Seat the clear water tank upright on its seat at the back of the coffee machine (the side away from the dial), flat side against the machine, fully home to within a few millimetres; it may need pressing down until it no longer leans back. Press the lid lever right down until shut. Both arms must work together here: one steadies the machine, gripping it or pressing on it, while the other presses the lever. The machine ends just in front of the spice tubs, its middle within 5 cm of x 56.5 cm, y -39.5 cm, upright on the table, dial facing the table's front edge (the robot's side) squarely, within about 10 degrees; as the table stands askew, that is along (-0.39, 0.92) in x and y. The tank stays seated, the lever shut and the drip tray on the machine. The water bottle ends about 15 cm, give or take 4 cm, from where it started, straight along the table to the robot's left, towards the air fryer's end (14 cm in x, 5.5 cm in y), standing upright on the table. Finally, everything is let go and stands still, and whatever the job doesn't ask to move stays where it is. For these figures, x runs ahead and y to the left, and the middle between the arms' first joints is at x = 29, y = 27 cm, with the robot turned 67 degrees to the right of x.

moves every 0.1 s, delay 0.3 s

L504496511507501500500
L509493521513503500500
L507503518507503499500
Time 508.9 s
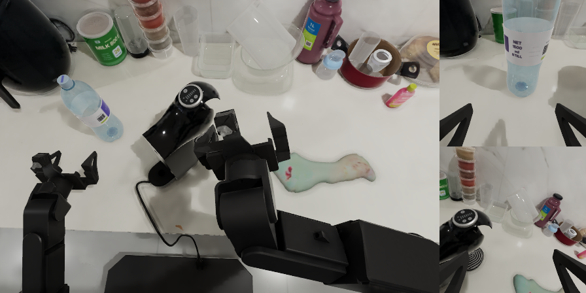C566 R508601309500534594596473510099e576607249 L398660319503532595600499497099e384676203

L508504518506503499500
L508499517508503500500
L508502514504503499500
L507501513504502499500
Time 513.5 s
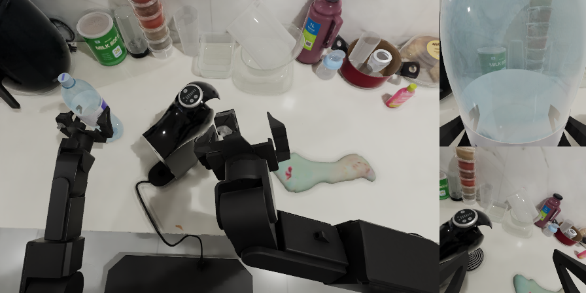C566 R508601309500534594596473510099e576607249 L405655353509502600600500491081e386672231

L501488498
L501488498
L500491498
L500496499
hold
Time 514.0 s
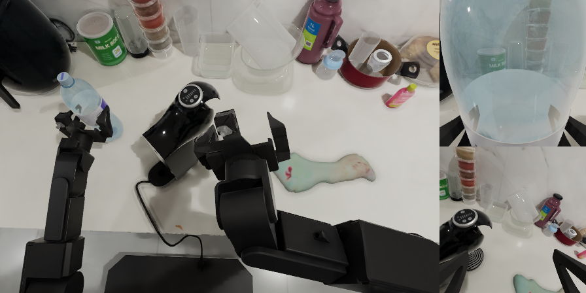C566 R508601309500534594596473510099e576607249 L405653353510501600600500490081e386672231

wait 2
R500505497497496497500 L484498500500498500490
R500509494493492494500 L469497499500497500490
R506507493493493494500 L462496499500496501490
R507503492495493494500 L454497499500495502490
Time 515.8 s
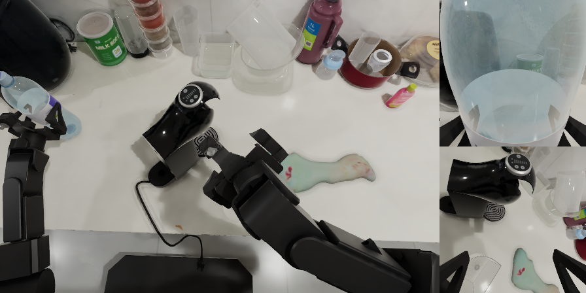C566 R505617298477571566565461565099e586593233 L370652353500498600600500500081e370669229

R508513496490490491500e500487501 L487513498496499501490
R508514496489490490500e499486504 L487511498497498501520
R509513496489491490500 L487510498498498501520
R507511498491492492500 L489508483497499501514
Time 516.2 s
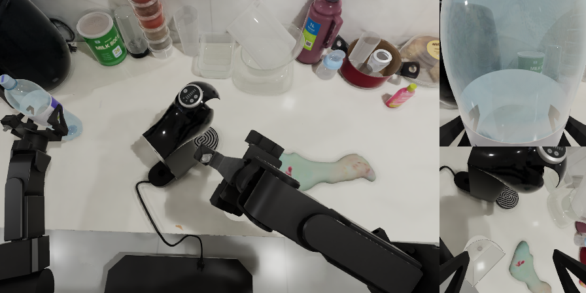C566 R505622294475583551546464581099e586590233 L370654353500498600600499500081e370669229

R504509499492493494500 L490507468497499501500
R499508499493493495500 L493502457
R498505501496495497500e495488510 L497496471
R498508498493493495500e494484512 L500488473500503501500
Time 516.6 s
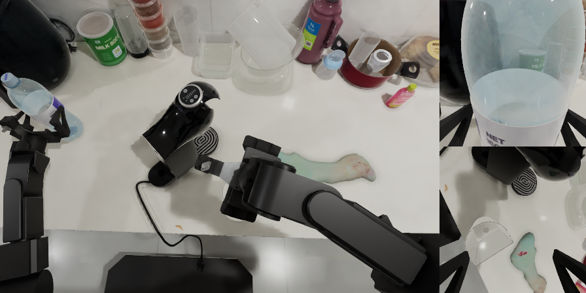C566 R509627291481592535531471591099e586587234 L368656349499501600600499501098e369669225

R503510495491490491500 L503487469499506501500
R500509499494494494500 L499490472500504503500
R498509499493494495500 L502493482497508503500
R500510496491490493500e490484517 L510488489496514502500
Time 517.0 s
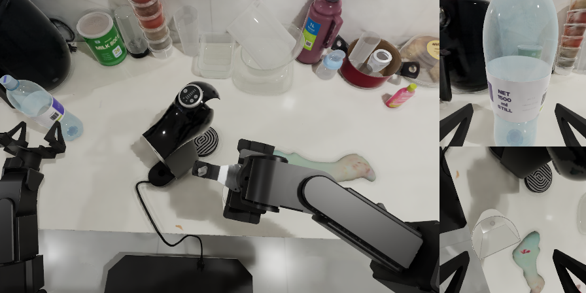C566 R509631288485596524517478596099e584584238 L369654337503502600600498497098e367670215

R499512498491490493500e487480520 L508481489496516505500
R501509499492491492500 L510486490494518505500
R500509498493493494500 L510488492495517504500
R499507499495495496500 L509489494496515504500
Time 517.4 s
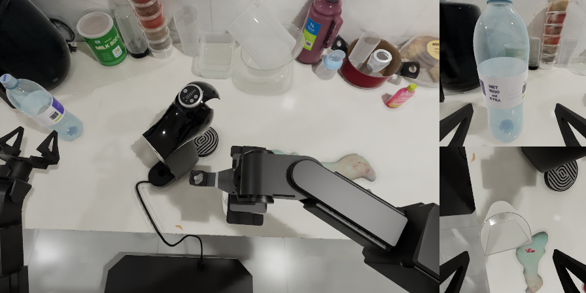C566 R509635286491599512503488599099e581581243 L372650332520507598598499480098e359667210

R500504500496496497500e491481510 L507491497497511503500
R499503501497497497500e491477509 L504492500497509503500
R501499503499498496500 L504494499497508502500
R499501501498499498500 L502496500497507502500
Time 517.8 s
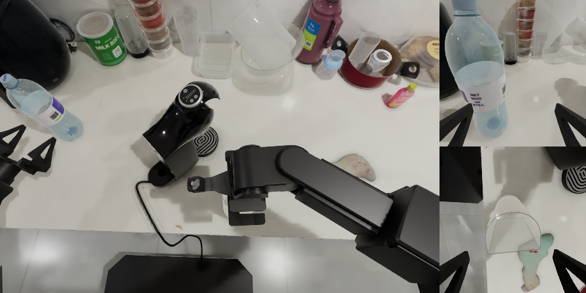C566 R509639284496600503494497600099e579578248 L377647328540514590591501459098e349661211

R500502500498499499500 L500499500497506501500
R499501502e492480506 L498501502497504502500
R499501502e491476505 L498500502497504502500
R502498504501499497500 L500499501497505501500
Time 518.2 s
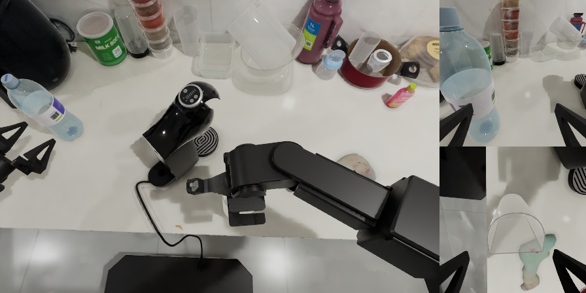C566 R509639284499600501492499600099e577572250 L381643327551517585586500449098e345658213

R501500503 L497500502498503501500
R501500503 L495502503
R500500503 L495504502
R500500503 L495503502
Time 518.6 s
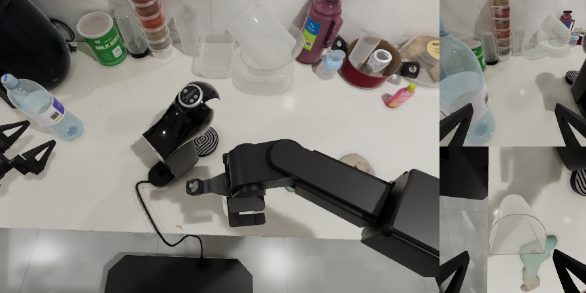C566 R509639283499600499491500600099e575568251 L382642326555519581582500443098e342655215

R500499502 L495503502
L495503502
L496502502
L498500501
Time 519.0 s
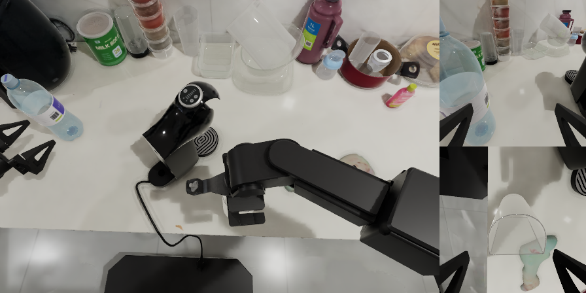C566 R509639284499600500491500600099e575568251 L382643327556520581582500443098e342655215

hold
hold
hold
R500504502
